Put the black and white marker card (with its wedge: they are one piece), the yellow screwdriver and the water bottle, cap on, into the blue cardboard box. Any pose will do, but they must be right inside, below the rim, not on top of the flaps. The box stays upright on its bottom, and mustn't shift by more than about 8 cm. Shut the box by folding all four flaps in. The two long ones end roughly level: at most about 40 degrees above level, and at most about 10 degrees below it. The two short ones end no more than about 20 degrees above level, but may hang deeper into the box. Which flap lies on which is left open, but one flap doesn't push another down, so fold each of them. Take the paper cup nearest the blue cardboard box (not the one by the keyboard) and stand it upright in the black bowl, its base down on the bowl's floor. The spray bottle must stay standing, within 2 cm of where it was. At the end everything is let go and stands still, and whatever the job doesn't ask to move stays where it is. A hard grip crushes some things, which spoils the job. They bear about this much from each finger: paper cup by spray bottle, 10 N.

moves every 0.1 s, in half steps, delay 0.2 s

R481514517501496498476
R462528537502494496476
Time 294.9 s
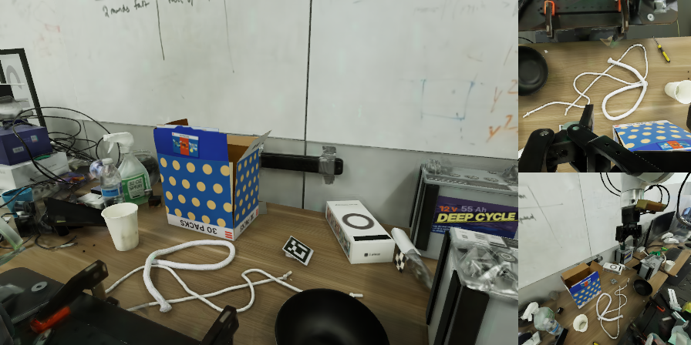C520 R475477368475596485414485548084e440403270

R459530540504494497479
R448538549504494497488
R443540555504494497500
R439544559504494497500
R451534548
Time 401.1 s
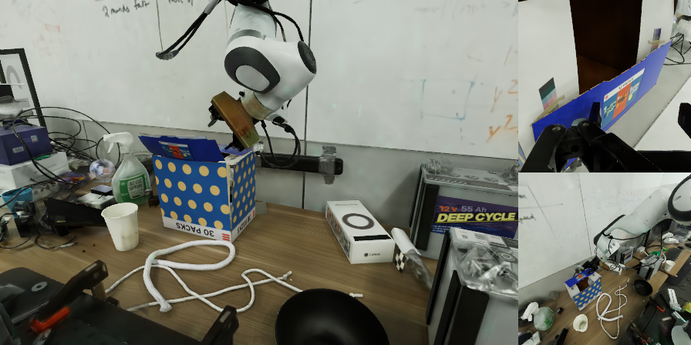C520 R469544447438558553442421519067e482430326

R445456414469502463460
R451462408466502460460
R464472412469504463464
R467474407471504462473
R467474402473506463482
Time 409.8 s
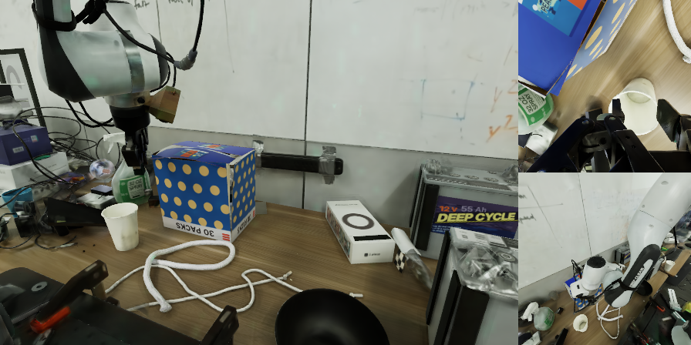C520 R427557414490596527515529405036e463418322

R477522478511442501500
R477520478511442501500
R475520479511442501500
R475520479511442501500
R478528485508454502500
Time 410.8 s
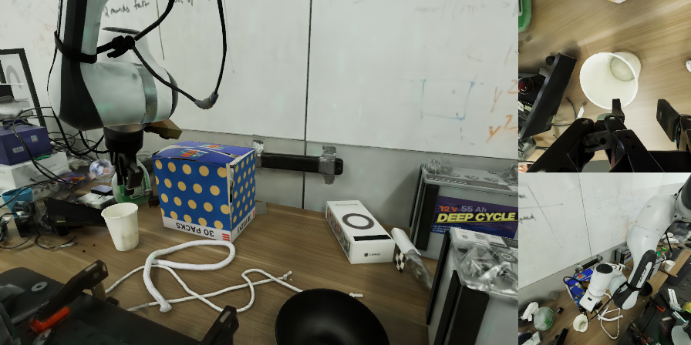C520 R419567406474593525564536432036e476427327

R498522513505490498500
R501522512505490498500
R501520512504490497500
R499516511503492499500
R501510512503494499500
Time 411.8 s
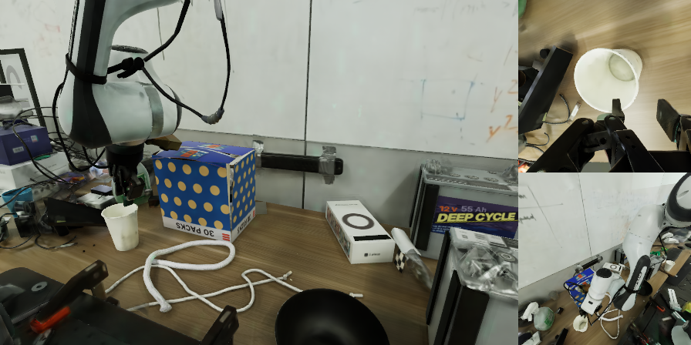C520 R417573406472593524568536436036e476431332

R504500506
hold
hold
hold
hold
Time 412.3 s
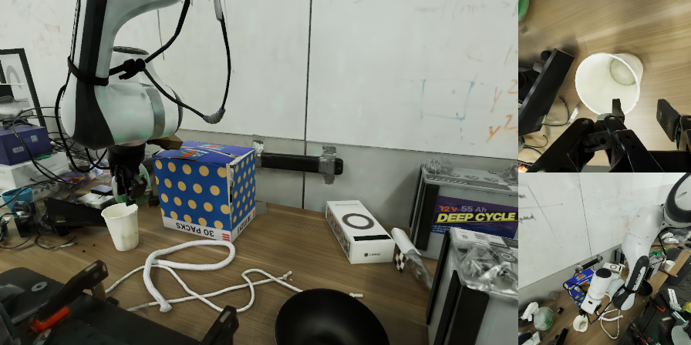C520 R418574407473593525569537438036e475432333

R497528501
R495558502
R492562503
R484574506
R481580511
R486572511
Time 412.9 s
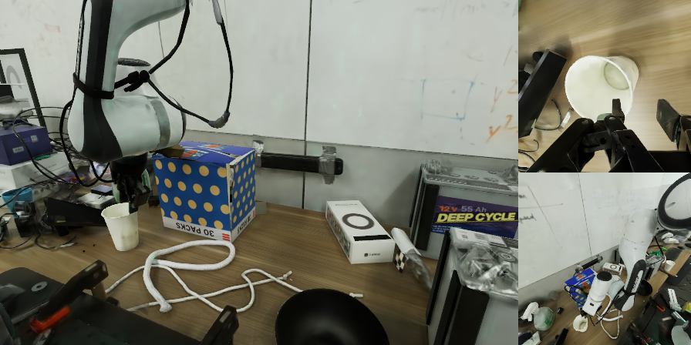C520 R418580407474593525571536440036e470434337

R486562511
R489546508
R492532507
R496522505498506504500
R495516502498506504500
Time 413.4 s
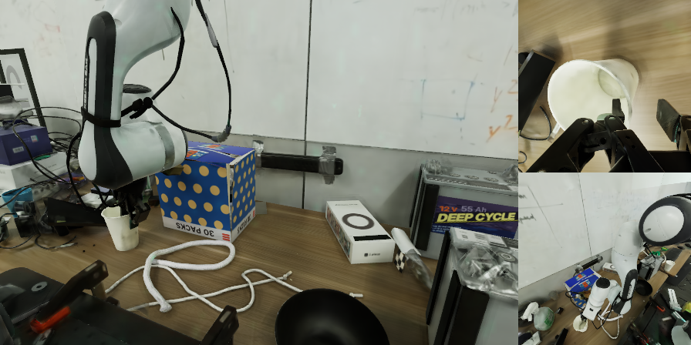C520 R416591408473593525571536440036e463441345

R496512500498506504500
R496512500496506503500
R494510499497506501471
R494508499497506501471
R495508497496506503474e500506504
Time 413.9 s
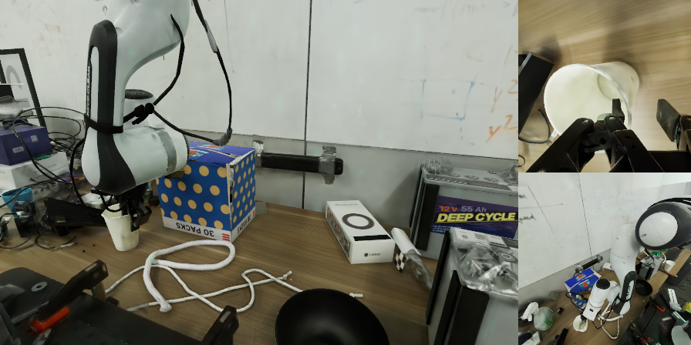C520 R416592409473593525571537440035e462443347

R495506497496506503483
R496506498496504503492
R498504499
hold
Re502502501
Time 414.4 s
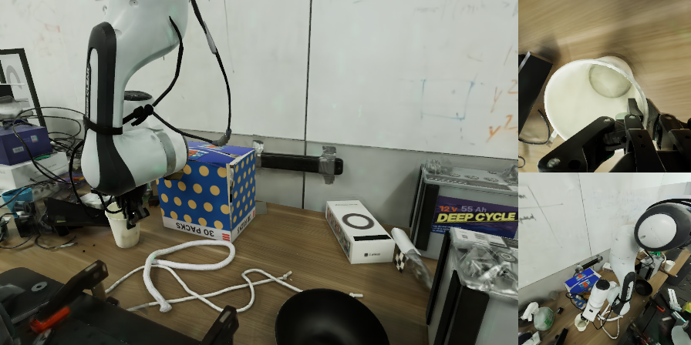C520 R416593409473593525570537439007e461444347

Re497500501
R500500496
R498500490
R501498489
R503494495
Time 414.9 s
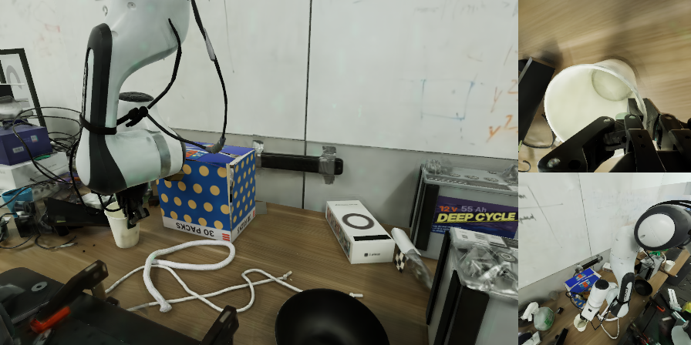C520 R415594410472593525568537437007e463444347

R500490500502500501500
R498484504
R495480506505500503500
R493468510505500503500
R490458511506500505500
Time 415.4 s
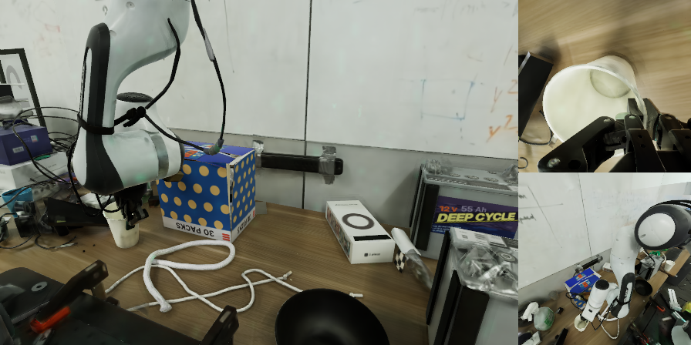C520 R415594409472593524569537438007e463444347

R494430508506500505500
R501408503507500503500
R512386494
R519372489503500499500e579426407
R521366483e584426394
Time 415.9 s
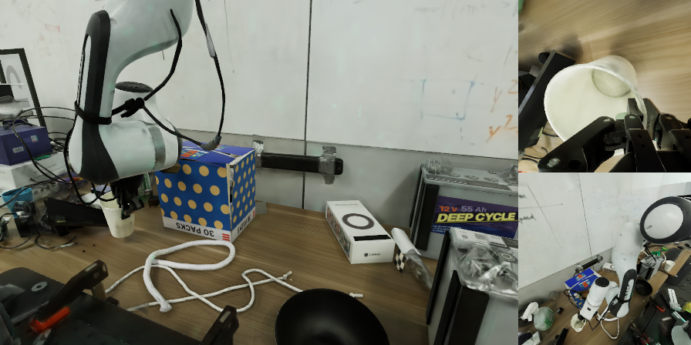C520 R412585412468591527567542439007e468441343

R524366482504500497500
R522408482
R515450483
R507482486
R500494491
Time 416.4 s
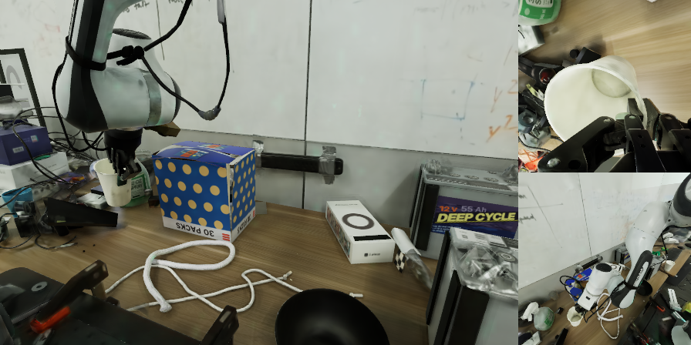C520 R414563411467590529567544440007e481431328

R501496498
R504494502
R505494504
R503494504
R501496503
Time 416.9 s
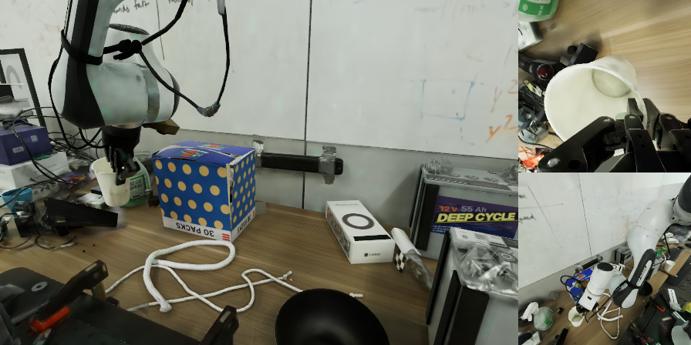C520 R414563409467590528567543440007e481429326

hold
hold
hold
hold
hold
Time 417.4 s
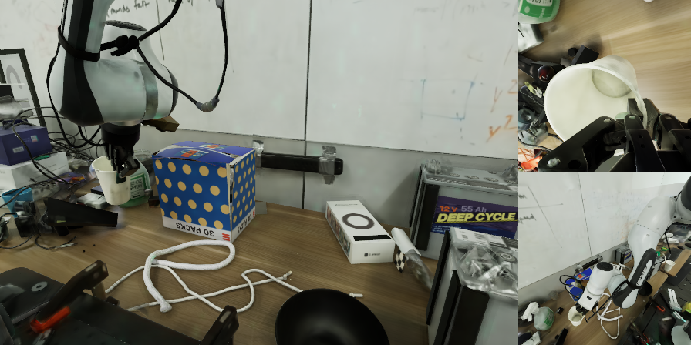C520 R415562410468590529568543440007e480428325

hold
hold
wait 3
R503466499501504503500
R507432494501508503500
R527432480500524500500
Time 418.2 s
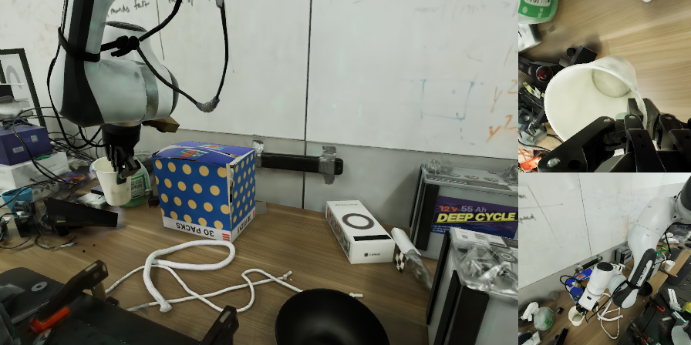C520 R415562410469590529567543440007e480428325

R553450463499534497500
R569478448496544494500
R569490442498550495500
R571496443499554493500
R570496447499554493500
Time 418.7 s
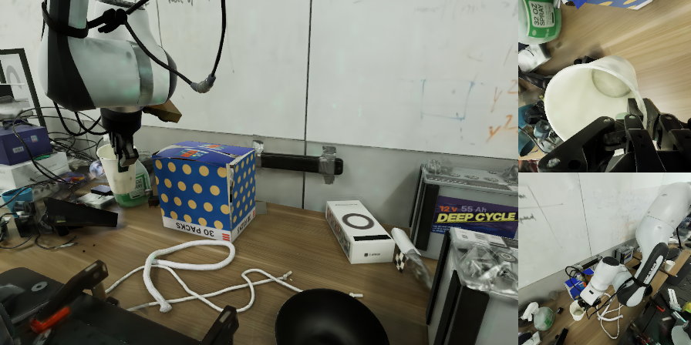C520 R420554407471590534554544428007e476421317

R565488451501554494500
R560484453501554494500
R558490448500554496500
R557498441500550496500
R560506433497546496500
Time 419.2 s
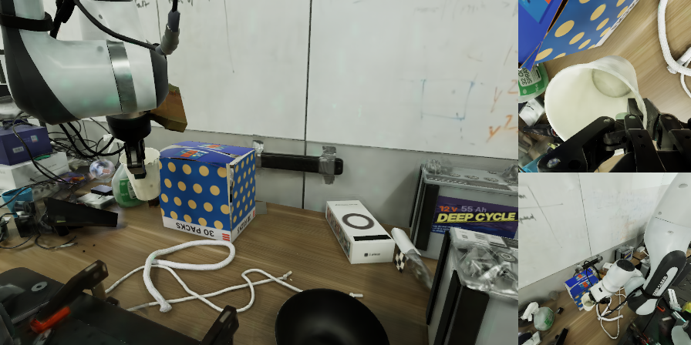C520 R433555400486590541525543413007e455412314

R562514430495546496500
R564518431493544497500
R560520433493544497500
R559520435493544497500
R559520437495544497500
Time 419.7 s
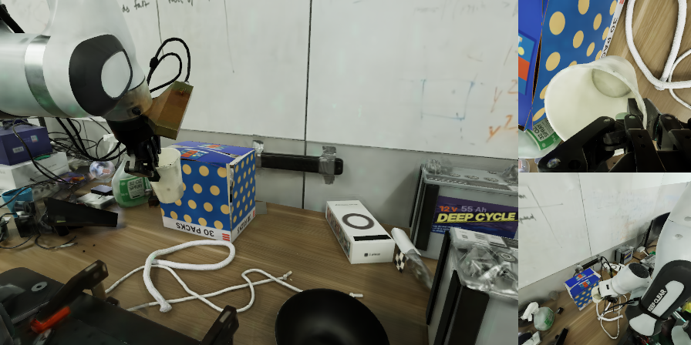C520 R445554391502590544492544411007e445408308

R558522439494542499500
R560522440492542498500
R561522442492544498500
R558522443492544498500
R554522446494544499500
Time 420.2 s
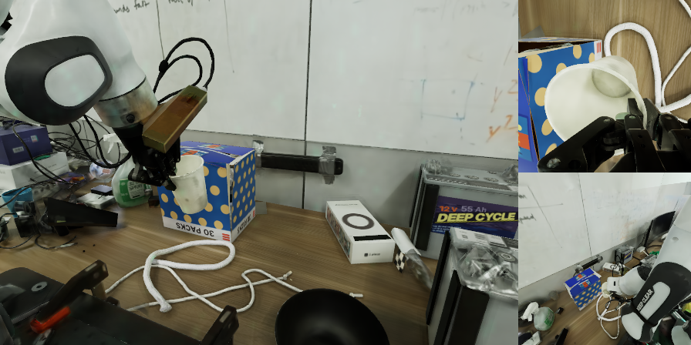C520 R457556382517590540461544419007e441408308

R557524450494544499500
R558526452492544498500
R560530453491544500500
R557530459491544500500
R558532461491544500500
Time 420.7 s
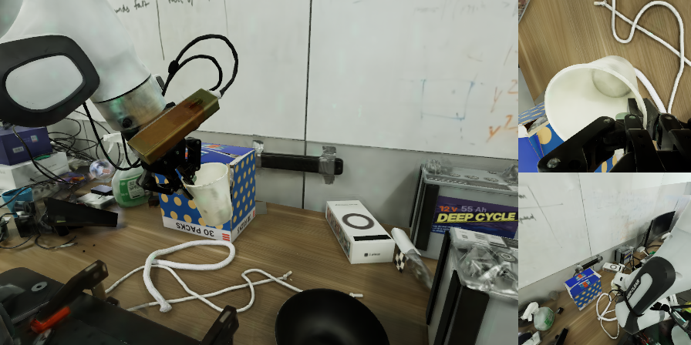C520 R468556372529590532436543437007e440408308

R557532463491544500500
R559532464493544501500
R559532464493544501500
R562532463493544501500
R565532462491546500500
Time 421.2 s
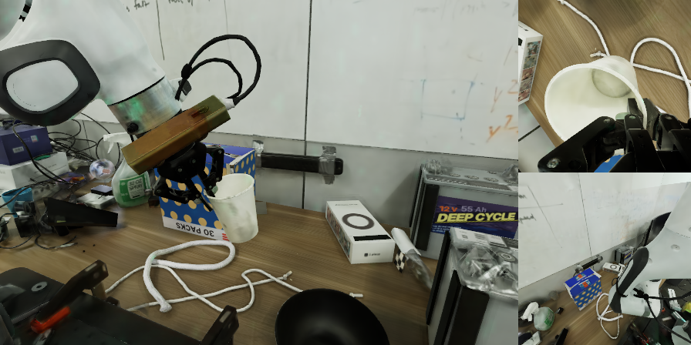C520 R479558363536591520417541462007e440410311

R568530464491546500500
R569530466493546501500
R571530467493546501500
R572530465493546501500
R571530463493546501500
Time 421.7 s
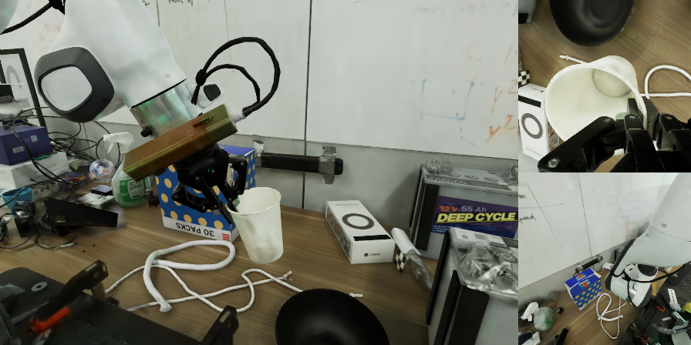C520 R490559354540591507409540492007e443412316

R570530465493546501500
R571532463492546503500
R565532466492544503500
R558530472494538504500
R548530478494530504500
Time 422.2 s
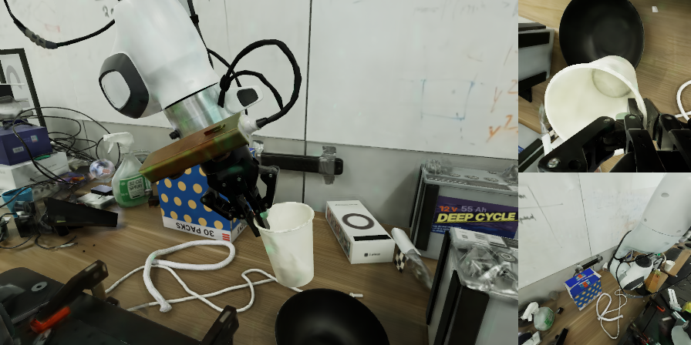C520 R502561345539592493411540523007e450415321

R530528488494518504500
R522526491492512503500
R517526492492510503500
R515524492494510504500
R516526490493510506500
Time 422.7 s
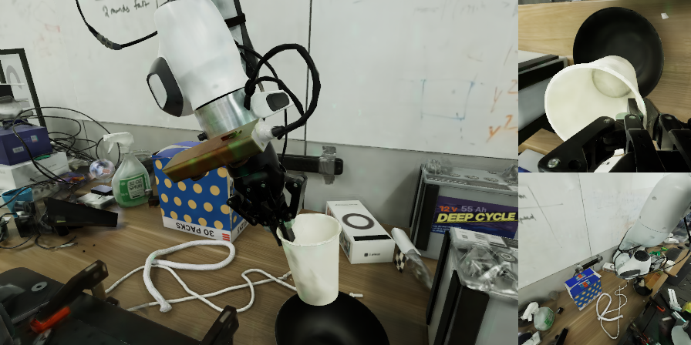C520 R509562341537592485418540541007e457418324

R519524489493508506500
R520524490493508506500
R520524492494508504500
R513524495494504504500
R507524499493498506500
